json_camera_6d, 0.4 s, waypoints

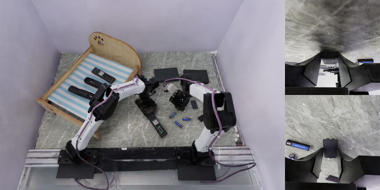R 226 68 1053, -25 35 90, 52 -73 43, 34. L 43 115 1024, 11 66 74, 86 -44 27, 41. Camera 958, 2 -50 -86
{"right": {"position": [0.226, 0.068, 1.053], "rotation": [-0.813, -0.582, -0.003, 0.525, -0.735, 0.430], "gripper": 0.034}, "left": {"position": [0.043, 0.115, 1.024], "rotation": [-0.506, -0.603, 0.617, 0.855, -0.445, 0.266], "gripper": 0.041}}

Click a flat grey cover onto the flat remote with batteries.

{"right": {"position": [0.213, 0.064, 1.005], "rotation": [-0.787, -0.616, 0.036, 0.572, -0.706, 0.417], "gripper": 0.000}, "left": {"position": [0.043, 0.115, 1.024], "rotation": [-0.506, -0.604, 0.616, 0.855, -0.444, 0.267], "gripper": 0.000}}
